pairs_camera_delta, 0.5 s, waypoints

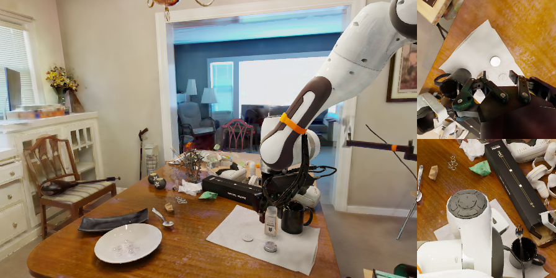R 211 267 818, 1 98 20, -93 9 -36, 66. Camera 535, -1 -98 -20

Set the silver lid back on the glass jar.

position x=-1 y=+91 z=+6 rotation rx=+0.2 ry=+18.6 rz=+4.0 grip=-1
